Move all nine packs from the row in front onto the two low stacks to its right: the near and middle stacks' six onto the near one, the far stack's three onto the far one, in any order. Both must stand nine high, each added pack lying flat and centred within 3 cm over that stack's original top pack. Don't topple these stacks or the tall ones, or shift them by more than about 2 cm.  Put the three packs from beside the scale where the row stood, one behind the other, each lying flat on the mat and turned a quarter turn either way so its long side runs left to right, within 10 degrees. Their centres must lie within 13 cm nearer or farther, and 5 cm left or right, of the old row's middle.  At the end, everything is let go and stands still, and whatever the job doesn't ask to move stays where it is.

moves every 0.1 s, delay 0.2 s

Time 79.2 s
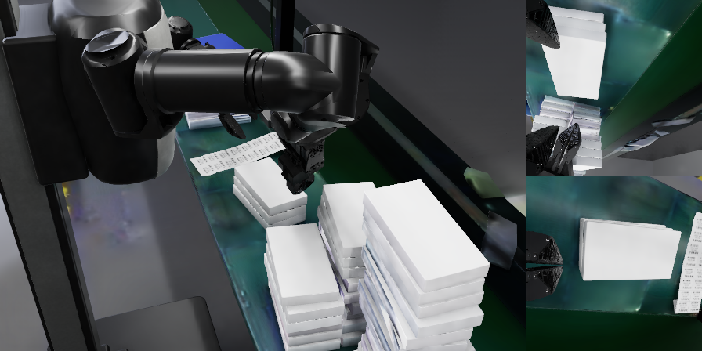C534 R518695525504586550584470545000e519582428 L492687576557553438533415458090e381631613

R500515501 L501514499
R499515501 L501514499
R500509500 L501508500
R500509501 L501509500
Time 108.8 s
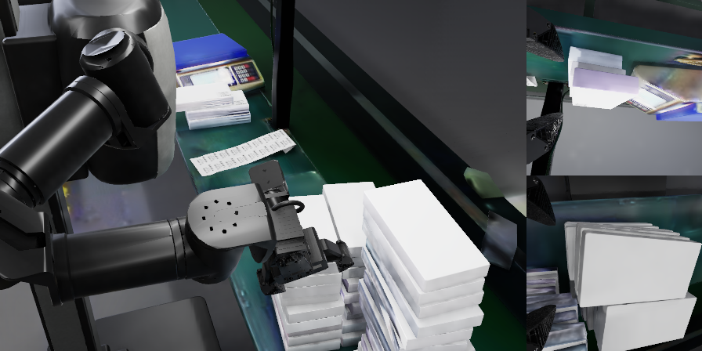C534 R518674431524584548594466511092e418609382 L423703650578526557521404516063e343611580

hold
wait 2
L503503504502497497500
L507506507504495495500
L511508507505494494500
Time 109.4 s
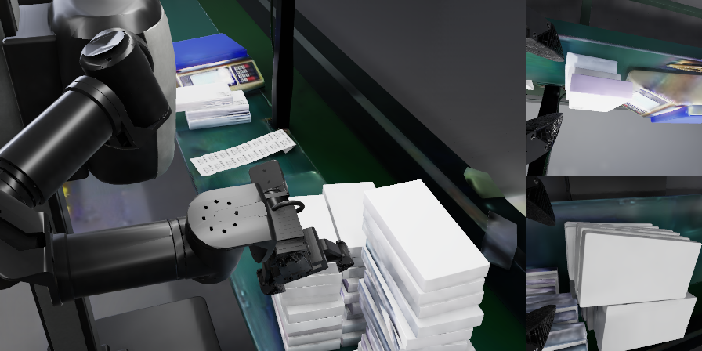C534 R518674431524584548594466511092e418609382 L419704650576527559521404516063e343611579

L507505505503496496500
L507505505503497496500
L508505508504496495500
L511506508504496495500
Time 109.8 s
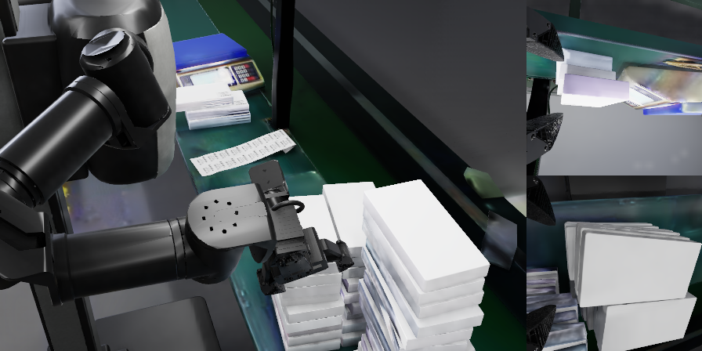C534 R518674431524584548594466511092e418609382 L422706652573518565514402512063e346620577

L510505507503497496500
L510504508502498497495
L510502510502499497495
L510500510502499498500
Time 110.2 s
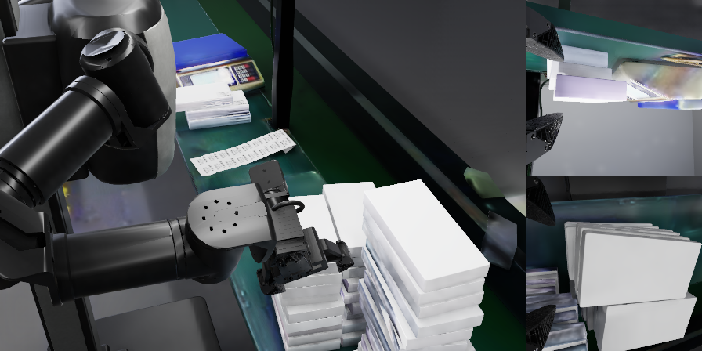C534 R518674431524584548594466511092e418609382 L425708655571511569508401508063e349627576

L511500510502500498495
L512501510502500498500
L510500509
L507499505501500499462
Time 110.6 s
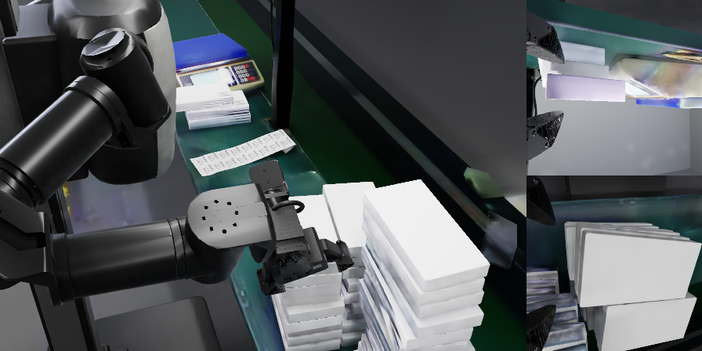C534 R518674431524584548594466511092e418609382 L429709660571507571505400505057e352632578

L503500502500500499462
L502500501500500500472
L501501501500500500487
L501500501500500500487
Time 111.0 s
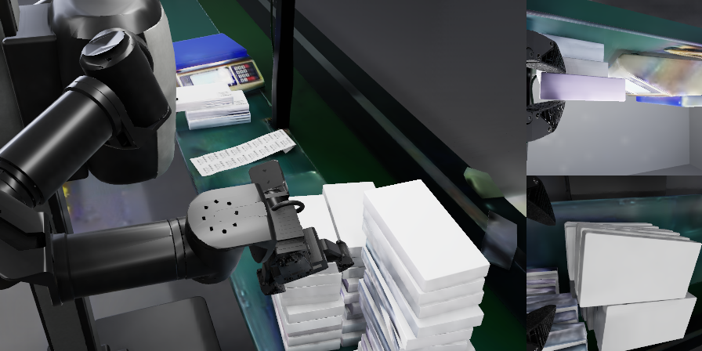C534 R518674431524584548594466511092e418609382 L431709661571505571504400504031e354633579

L501500501500500500487
L502494499499504501490
L502488497499507501490
L501485497500508501490
L501485497500507501490
L502484498500506501490
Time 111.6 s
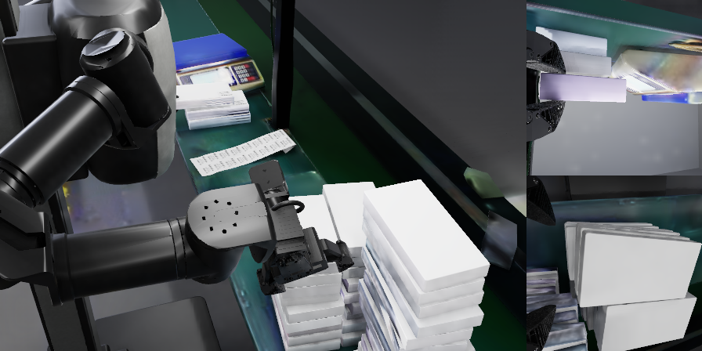C534 R518674431524584548594466511092e418609382 L432707661574506567504400504031e353631581

L503486495500508500490
L503487492500510500490
L502487492500510500490
L502488494500508500490
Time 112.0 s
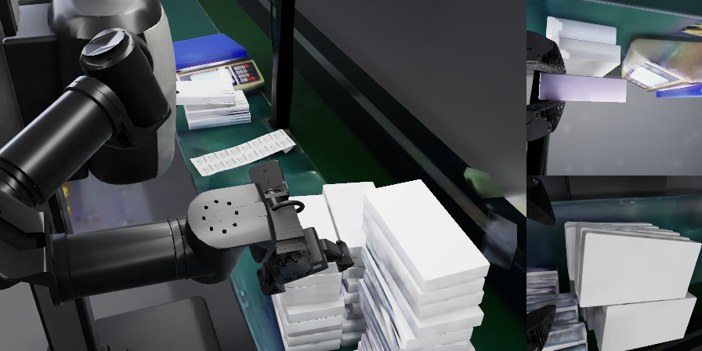C534 R518674431524584548594466511092e418609382 L433701658581508557506400505031e350623585

L502489494501508500490
L503487492501510500490
L503487492500510501490
L502489494500508500490
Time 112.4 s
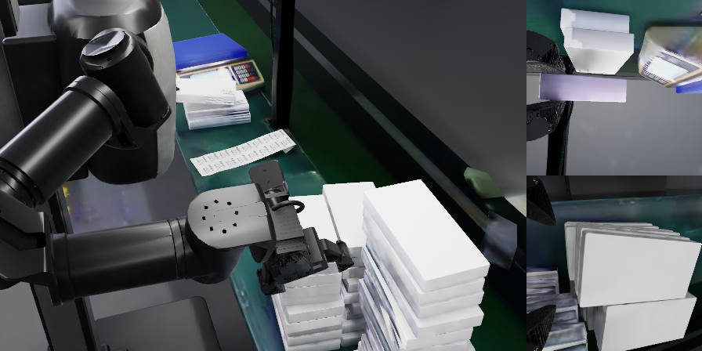C534 R518674431524584548594466511092e418609382 L434697654588508546507400504031e349618590

L501493497500504499490
L500497500
L500498501
L501498501
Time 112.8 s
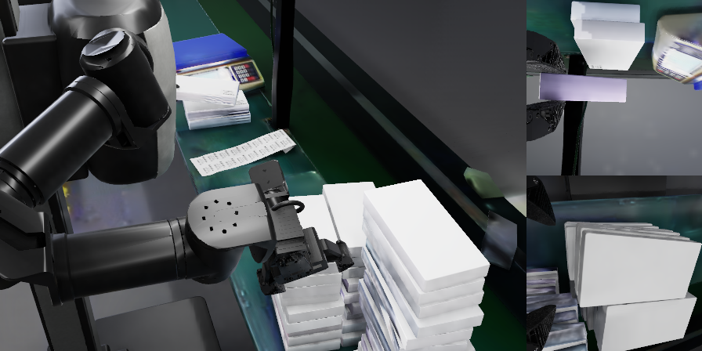C534 R518674431524584548594466511092e418609382 L435694652592509538508400504031e350614593

L501498501
L501498501
L501498501
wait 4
L503501498500501500490e501501500
L511504492499503499490e503507501
L522509482498507498490e507515501
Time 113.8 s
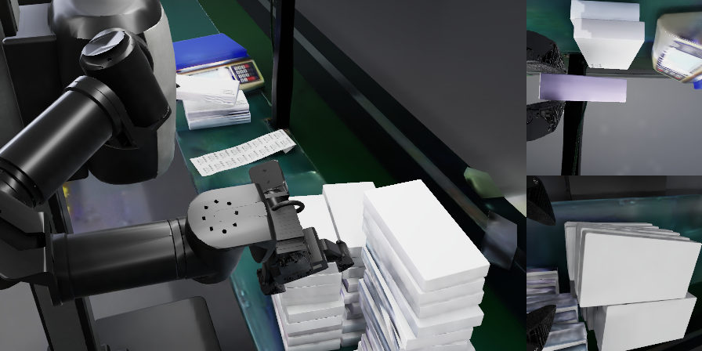C534 R518674431524584548594466511092e418609382 L435694652592509538508400504031e350614593

L534515472497510497490e511522501
L544517466497512496490e516528502
L553517458496515496490e521532503
L560516452496517496490e526534504
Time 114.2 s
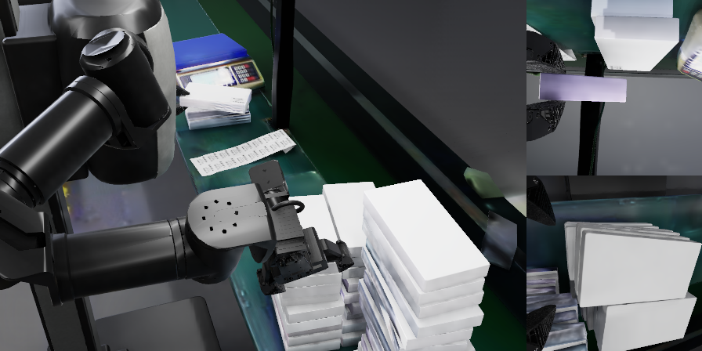C534 R518674431524584548594466511092e418609382 L446698644596506527505400506031e354621594

L564515447497519495490e532536506
L566513442498521495490e537536507
L567510440499523497490e542533508
L565506441501524497490e546529509
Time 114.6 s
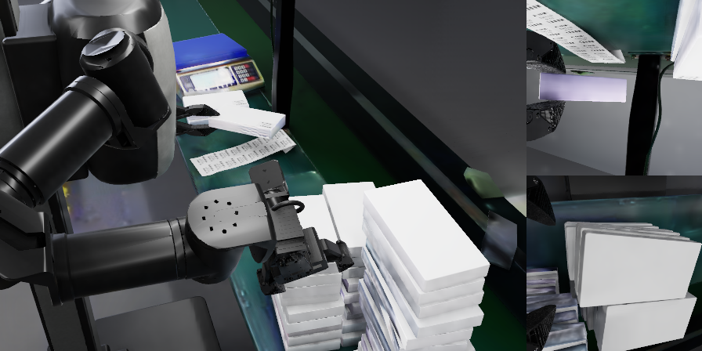C534 R518674431524584548594466511092e418609382 L470705623600501500501400509031e365635596

L561504443503523498490e549525510
L556503447504523499490e550520510
L549502451506523500490e551515511
L544501460508521500490e549509511
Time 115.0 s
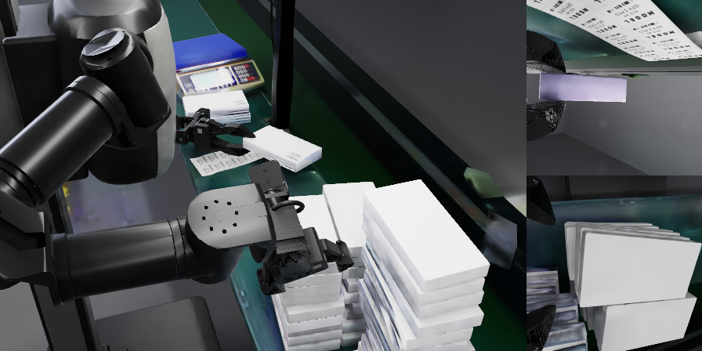C534 R518674431524584548594466511092e418609382 L494708598594500466502400506031e383646600

L537501466508519501490e546505510
L530501475509516502490e541501509
L524501482509514502490e535499508
L518501488507511501490e530497506
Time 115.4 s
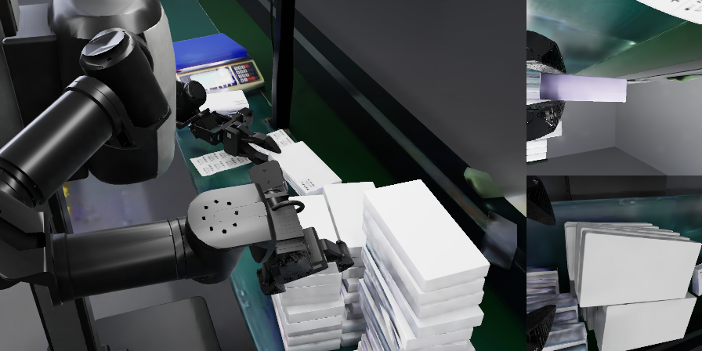C534 R518674431524584548594466511092e418609382 L510709582580507440504400494031e402649604

L514501493505508501490e522497504
L507501495503505501490e513498502
L504499497e504500500
L501501497
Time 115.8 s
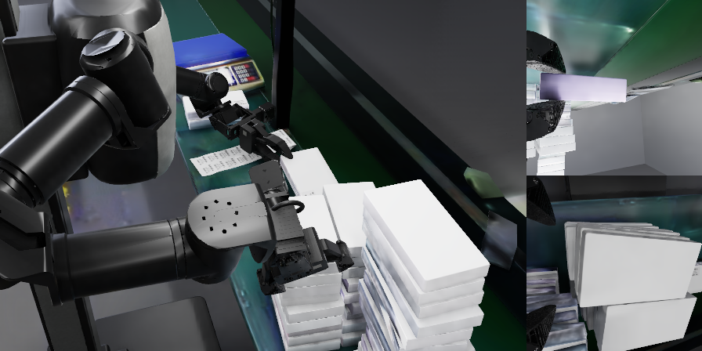C534 R518674431524584548594466511092e418609382 L516710578570514430505401484031e413648606

L500502497
L500501498
L500501498
L500501498
